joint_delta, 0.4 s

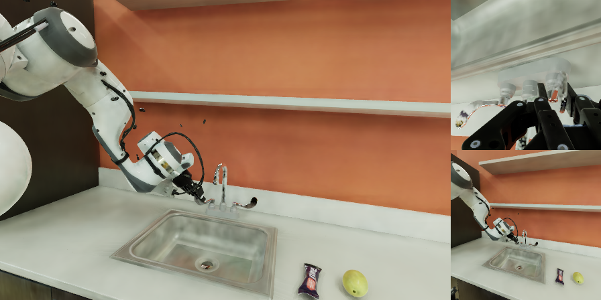R joints 36 51 -41 -106 -26 173 66, 742 -43 197, 48 -44 -76, 52 84 -16, 24. Camera -81 -349 551, 96 25 -16, 26 -96 6

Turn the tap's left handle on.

R487466490440429565406500
